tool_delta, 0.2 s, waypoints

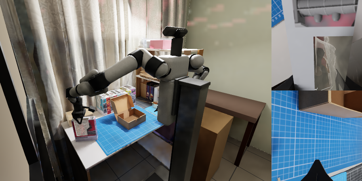R 178 591 1067, -75 63 18, -46 -71 53, 0. L -385 518 794, 0 100 0, 11 0 -99, 38. Camera 679, 0 34 94, 100 0 0

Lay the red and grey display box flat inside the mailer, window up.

R501500500500500499500 L495512488501499500495
